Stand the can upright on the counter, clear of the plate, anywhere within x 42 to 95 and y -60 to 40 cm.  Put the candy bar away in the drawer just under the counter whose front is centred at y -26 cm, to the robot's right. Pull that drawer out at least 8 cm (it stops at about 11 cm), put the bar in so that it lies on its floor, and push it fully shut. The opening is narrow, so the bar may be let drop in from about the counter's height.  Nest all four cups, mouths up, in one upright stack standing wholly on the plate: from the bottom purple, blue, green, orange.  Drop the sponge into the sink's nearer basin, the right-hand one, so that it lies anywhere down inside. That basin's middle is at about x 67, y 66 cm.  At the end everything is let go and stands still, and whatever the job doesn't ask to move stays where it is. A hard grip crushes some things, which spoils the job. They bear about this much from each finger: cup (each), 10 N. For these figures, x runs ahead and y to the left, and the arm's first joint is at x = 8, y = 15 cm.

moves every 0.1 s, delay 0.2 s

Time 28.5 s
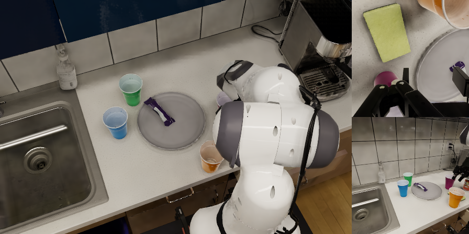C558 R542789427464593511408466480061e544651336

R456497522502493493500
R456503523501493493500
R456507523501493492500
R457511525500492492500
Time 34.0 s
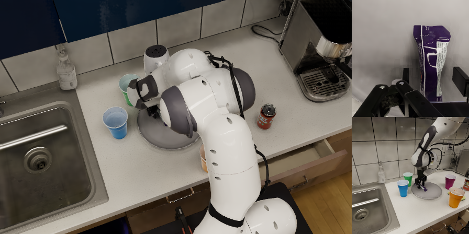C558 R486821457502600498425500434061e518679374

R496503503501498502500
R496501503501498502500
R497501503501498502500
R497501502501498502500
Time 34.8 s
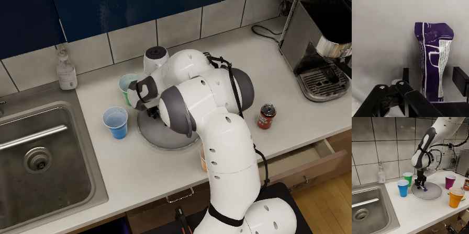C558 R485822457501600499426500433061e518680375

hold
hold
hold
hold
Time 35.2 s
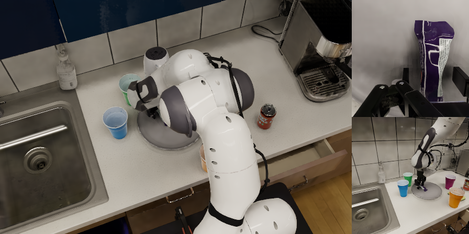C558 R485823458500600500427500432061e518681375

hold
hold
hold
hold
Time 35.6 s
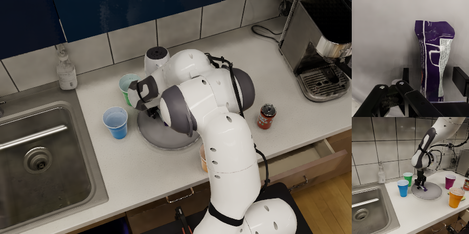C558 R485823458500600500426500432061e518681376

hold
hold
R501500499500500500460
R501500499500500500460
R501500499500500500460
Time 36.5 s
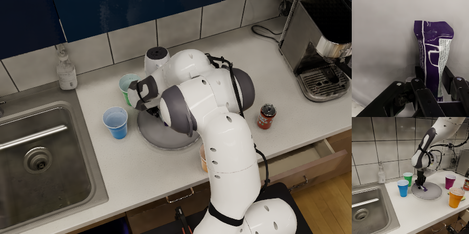C558 R485823457500600499426499432029e518681376

R501499500500500500473
R501499500500500500473
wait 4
R500486500500503499490
R500473499500506499490
R502466498500514500490
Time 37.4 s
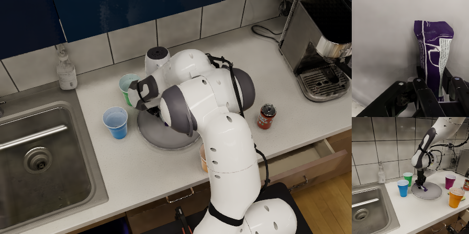C558 R485823458499600499426499433027e519680375

R506462494500522499490
R514462489500527499490
R520463485500529499490
R527464481500529499490
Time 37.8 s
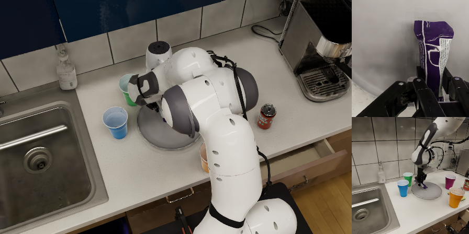C558 R486815459498600501418499442027e520677372

R532464478500528499490
R536466476501525500490
R538467475501523500490
R538469475502521501490
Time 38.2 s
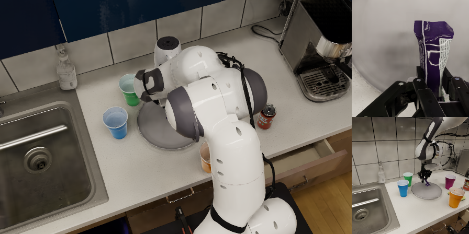C558 R494806456498600503406499465027e523669366

R537471475502520501490
R537472476502520501490
R537473477502520502490
R538473478502520502490
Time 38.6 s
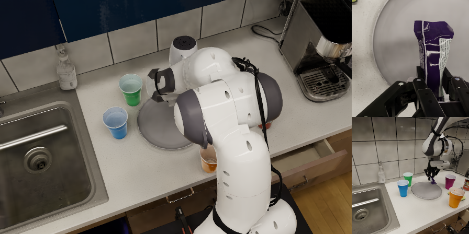C558 R508798450498600504401499486027e528661356

R538473478501521502490
R538473479501522501490
R538474479500523501490
R539476478499524501490
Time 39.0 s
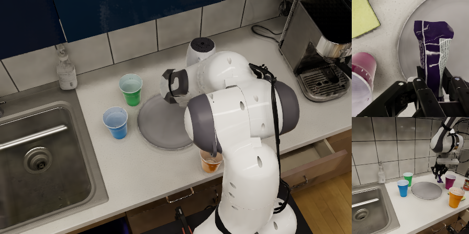C558 R519793445497600506400497503027e532656349

R541478478499524501490
R542481477498524500490
R543483477497524500490
R544486477497523499490
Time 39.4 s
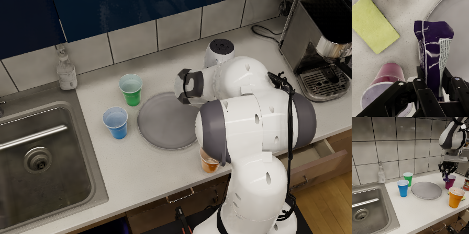C558 R532788439496600507404494528027e538653341

R545489478497523498490
R545493478497522498490
R545496479497522498490
R545499479497521498490
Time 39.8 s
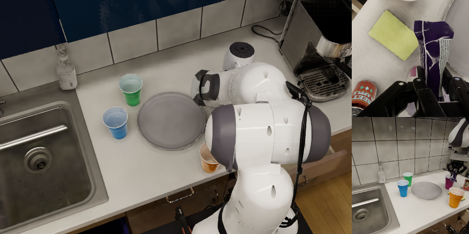C558 R544786433497600505411495546027e542651336

R545501480497521498490
R544503481497520498490
R544504481497520498490
R545505482498521498490
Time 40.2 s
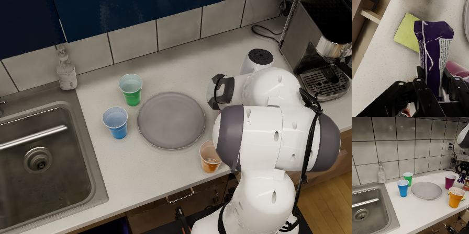C558 R557788427497600503423496563027e545650333

R545506483498521498490
R545507484499520497490
R545509485499520497490
R545511486499519497490
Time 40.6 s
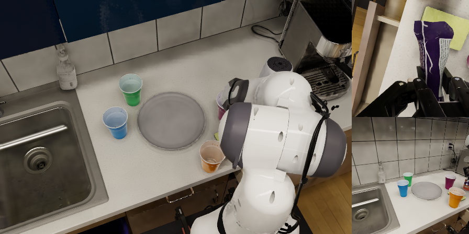C558 R570791420497600501436497577027e547650333

R546515487499518497490
R547517489498517497490
R546519491498516497490
R546522495499513498490
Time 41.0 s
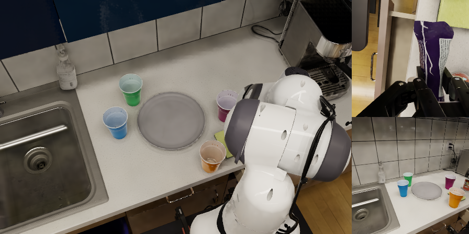C558 R582795414498600501450498587027e549651334

R546525499499510498490
R547526502499507498490
R547531506499504498490
R544534509499502498490
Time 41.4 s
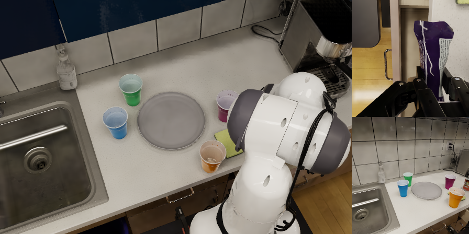C558 R593801409498600501462499593027e551653340

R532527511
R524528513
R517527515
R514526515
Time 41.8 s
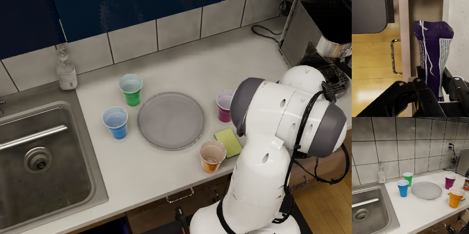C558 R604810407499600500465500594027e554658351

R512520513
R511518513
R509515513
R507514513
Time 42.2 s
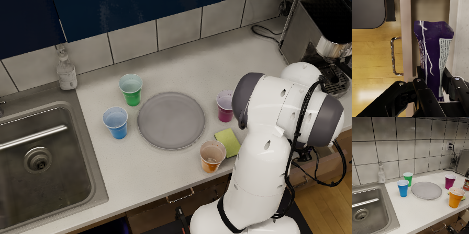C558 R606817407499600499465500594027e555662357

R506511513
R506510512
R506510512
R506511512
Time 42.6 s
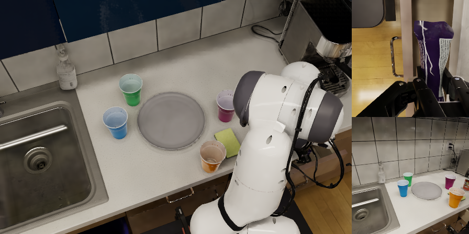C558 R606820407499600499465501594027e557664360

R506511512
R506509512
R506506512
R505504512
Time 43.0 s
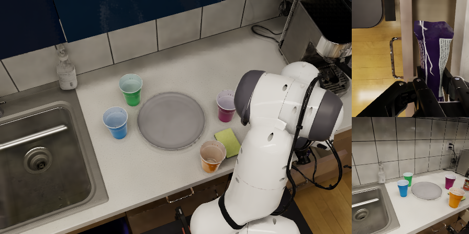C558 R606822407499600499465501594027e557665362

R505502513
R504502511
R503502507
R501502502
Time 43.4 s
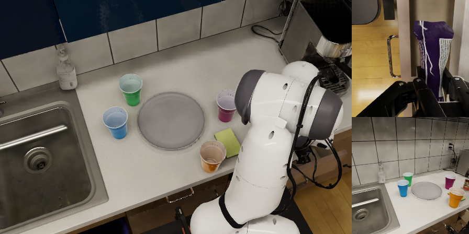C558 R607823409500600500465500594027e558666363

R500501500500500500515
R499500499500500500515
R498499499500500500515
R499499499500500500509
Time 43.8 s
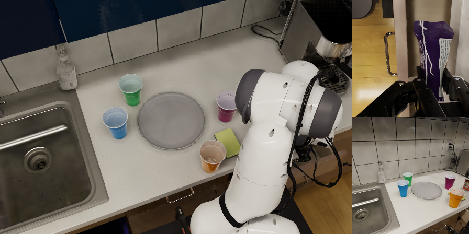C558 R608824411500600500465500594033e558667364

R499499499
R499499499
R499499499
R499499499
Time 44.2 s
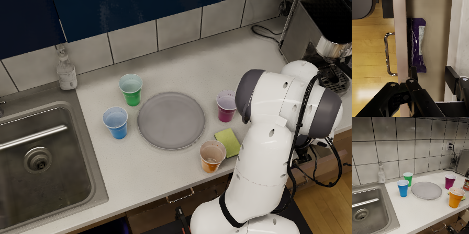C558 R608824411500600500465500594042e558667364

R499499499
R499499499
R499499499
R499499499
R499499499
R499499499
R499499499
R499499499
R499499499
R499499499
R499498499
R499498500
R499498500
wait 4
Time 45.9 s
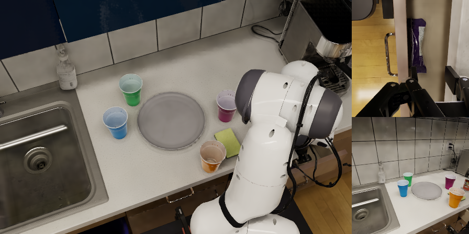C558 R608824410500600500465500594042e558667364

hold
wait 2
R509495489504499504460
R517490478509498508460
R523486470512498510461
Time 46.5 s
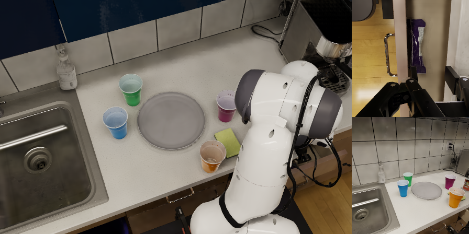C558 R608823410500600500464500593038e560666362

R529488464516498512471
R528492463518497513480
R523504467519496514489
R521514471519496514500
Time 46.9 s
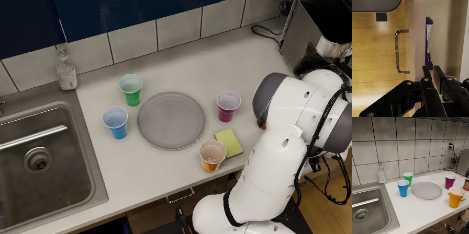C558 R616821399489599513464484592002e569664354

R519525478519497513500
R519534484518497512500
R521542488517497512500
R520550491516498511500
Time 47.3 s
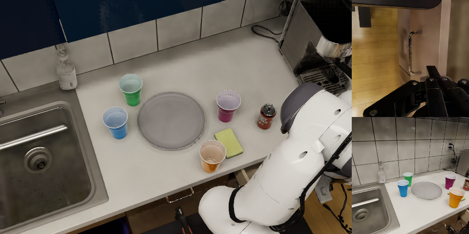C558 R620823388478593528465465587000e579665346

R520554494516498511500
R520556495515499510500
R518558498515499510500
R516559500515500510500
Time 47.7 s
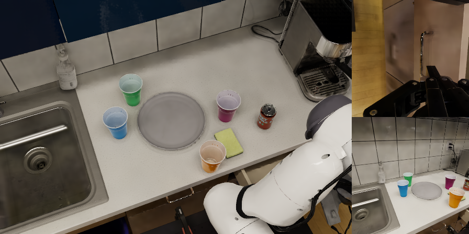C558 R624833382467585541467449580000e593674343

R510560508516500510500
R505561515517500510500
R497555527517500509500
R491549537516500509500
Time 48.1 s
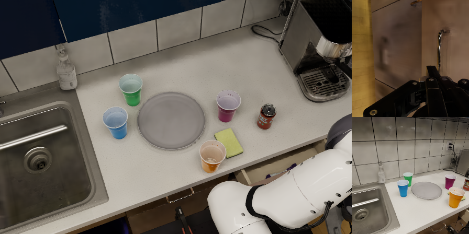C558 R627848379458574552472435570000e607691340

R491536539512501506500
R493524537508501504500
R496514532505501502500
R497508527503502501500
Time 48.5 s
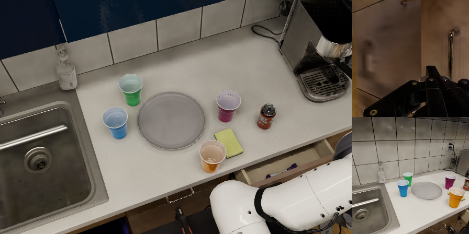C558 R623858388452565559476425562000e614703340

R498507523502502501500
R496508520
R496509519
R494508522
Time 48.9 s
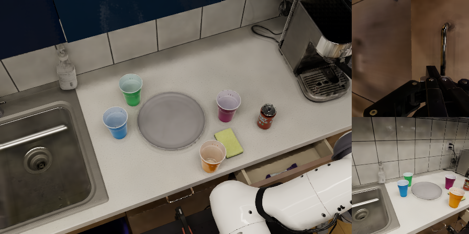C558 R622858394452564560475424560000e614705341

R492508526
R491507530
R486507541501502502500
R483507550501502502500
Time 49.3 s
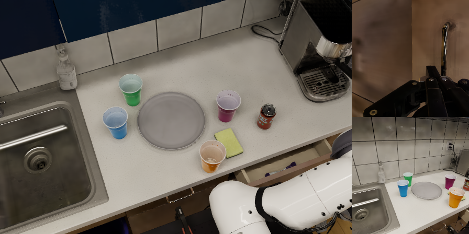C558 R621858396452564560475424560000e614705343

R481506553501502502500
R480506557501502503500
R481506555500503503500
R485505544500503504500
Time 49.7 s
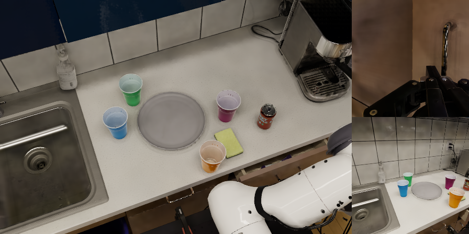C558 R617859407453564560473424560000e612706347

R488505538500503503500
R490505532501503503500
R494506524501504503500
R494506523501504504500
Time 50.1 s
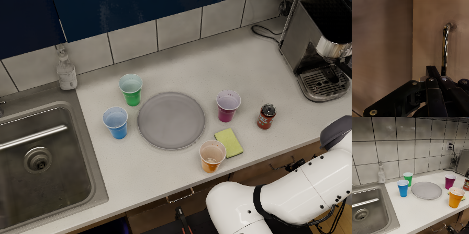C558 R613859417452564560473425560000e610707352

R494506523500504504500
R495506521500504503500
R494506522500504503500
R494505523500503503500
